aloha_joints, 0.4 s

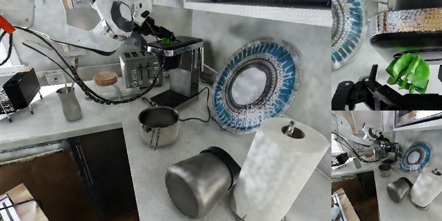R joints 1 15 0 -91 -41 162 45, 827 13 369, 84 -19 -50, 22 98 0, 87. Camera 140 -559 536, 64 56 -52, 65 -76 -2
[0.021, 0.261, -0.005, -1.584, -0.709, 2.820, 0.791, 1.00]

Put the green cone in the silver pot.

[0.019, 0.263, -0.003, -1.578, -0.703, 2.819, 0.783, 0.54]
